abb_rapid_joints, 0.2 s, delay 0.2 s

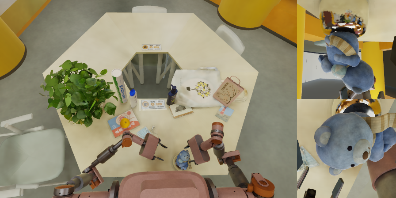R joints 131 -81 -108 -124 67 144 148, 224 -205 194, -7 24 -97, -98 -21 1, 78. L joints -100 -88 144 -111 -54 76 -131, 247 -54 116, -31 -79 -53, 93 -37 0, 78. Camera 66 59 1258, 46 -2 -89, -3 -100 1
T_ROB_R: MoveAbsJ [131.3,-81.4,-108.3,-123.6,66.8,143.9,148.1], vmax, fine, tool0;
T_ROB_R: g_MoveTo 78.0;
T_ROB_L: MoveAbsJ [-99.7,-88.4,144.4,-110.8,-54.3,76.5,-130.9], vmax, fine, tool0;
T_ROB_L: g_MoveTo 77.6;

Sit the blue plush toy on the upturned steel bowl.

T_ROB_R: MoveAbsJ [135.6,-85.3,-103.3,-124.0,71.3,150.6,152.0], vmax, fine, tool0;
T_ROB_L: MoveAbsJ [-99.6,-88.5,144.8,-110.6,-53.9,76.4,-131.0], vmax, fine, tool0;
T_ROB_L: g_MoveTo 78.0;
